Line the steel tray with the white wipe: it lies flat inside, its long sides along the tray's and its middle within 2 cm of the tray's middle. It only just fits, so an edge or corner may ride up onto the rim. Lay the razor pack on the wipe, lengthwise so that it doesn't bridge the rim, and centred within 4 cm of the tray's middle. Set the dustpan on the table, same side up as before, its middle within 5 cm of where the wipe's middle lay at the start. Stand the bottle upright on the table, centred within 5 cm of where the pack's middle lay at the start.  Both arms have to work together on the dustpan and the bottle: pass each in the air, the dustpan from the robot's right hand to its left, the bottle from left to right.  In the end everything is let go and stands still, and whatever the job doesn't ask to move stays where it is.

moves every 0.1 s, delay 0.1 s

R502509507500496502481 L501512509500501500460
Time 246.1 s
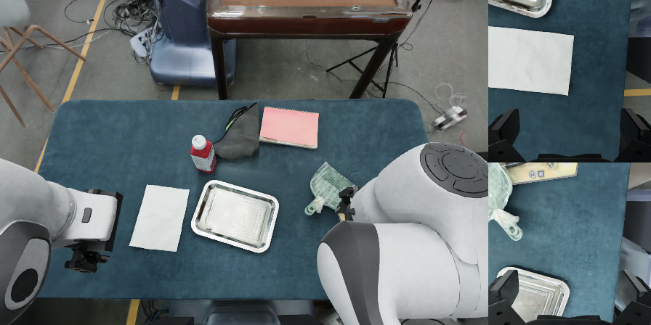C567 R550645269501600494502494400085e550556155 L426643269500600499500499400085e425557152

R503517513499492504481 L503523519500501500460
R504520514499491504482 L503527520500501500460
R505529518497489505500 L504537524498502500467
R504535521496488506500 L506541527497503500482
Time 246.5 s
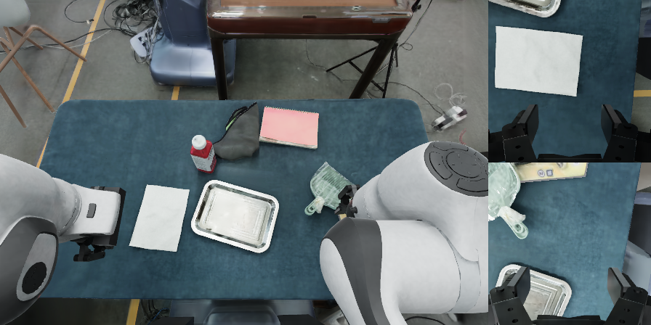C567 R551646272500600496509496400066e551555158 L426646273500600501500501400049e425555155

R504539524496486507500 L507545530498503500492
R502534520496489506500 L507538525498503500500
R501533522496488507500 L507537526497503500500
R500531524496487507500 L507536528498503500500
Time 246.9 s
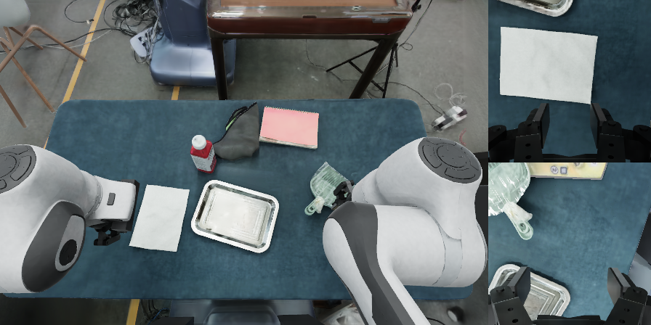C567 R553655277496600494521495402066e552552168 L427657280500600501498501400036e425551168

R501532527496486508500 L507538532498503500500
R500527524496489507500 L506532528498503500500
R501530525496489507500 L506535529498503500500
R501532526496488507500 L507537531498504500500
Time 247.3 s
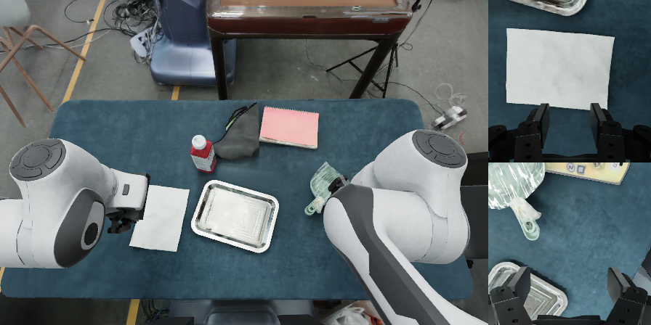C567 R555662282492599492534495406066e554549179 L428666287500600501497501400036e425549181

R501534528496487508500 L507540533499504500500
R501530524497489507500 L507535528498503500500
R502531525497489506500 L506537529498503500500
R503533526497488507500 L506538530498503500500
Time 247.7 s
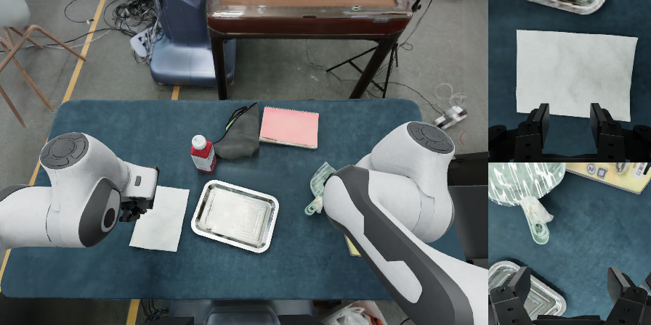C567 R556669288488599489545495411066e554548191 L429675295500600501495501400036e426549195

R503535527497487507500 L507541533499504500500
R503531524497490506500 L506535528499503500500
R504532525497489506500 L506537529499503500500
R503532525497489506500 L506537529499503500500
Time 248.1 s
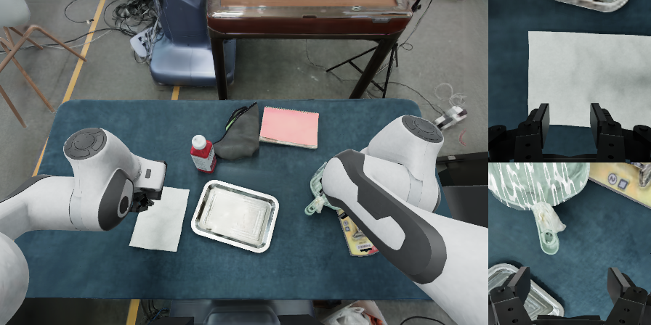C567 R557676293484598485556497417066e554550203 L430685303500600501493501400036e426551209

R503532525497489506500 L506536529499504501500
R503530523497490505500 L506534527499503501500
R503525519498492504500 L505527521499503501500
R502522516498494504500 L503524518499503501500
